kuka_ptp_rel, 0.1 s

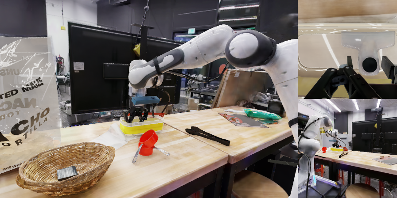R joints 7 28 9 -90 -4 117 22, 665 162 26, -2 0 -100, 11 99 -1, 55. Camera -22 603 334, 79 -59 -18, -59 -80 6

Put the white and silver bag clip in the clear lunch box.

PTP_REL {A1 0.02, A2 -0.17, A3 0.00, A4 0.22, A5 0.05, A6 -0.37, A7 -0.04}
